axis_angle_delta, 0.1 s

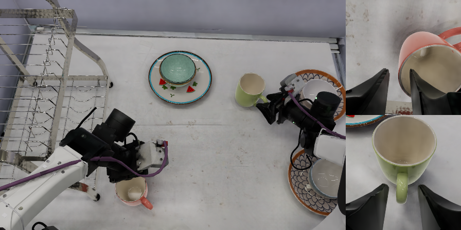R 449 -256 78, 72 63 -29, 66 -75 4, 43. L 207 138 100, 5 -43 -90, -99 -17 3, 30. Camera -9 25 908, 43 0 -90, 3 -100 1

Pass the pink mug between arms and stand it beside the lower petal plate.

right position: -1.0 -0.7 -0.4; rotation: -0.06 0.94 -0.32 3.0; gripper: 4.4
left position: -0.3 -0.1 -0.4; rotation: -0.05 0.89 -0.46 1.1; gripper: 2.8
